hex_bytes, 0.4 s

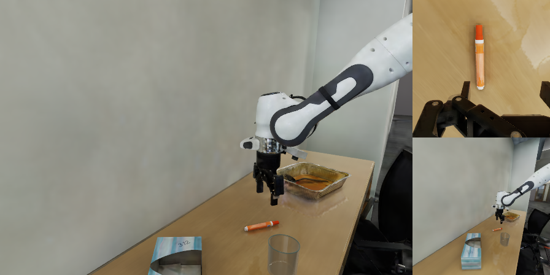R 199 391 795, 2 100 2, 29 1 -96, 89. Camera 518, 0 23 97, 100 0 0

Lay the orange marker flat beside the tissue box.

7B97C489A7F18077C5000
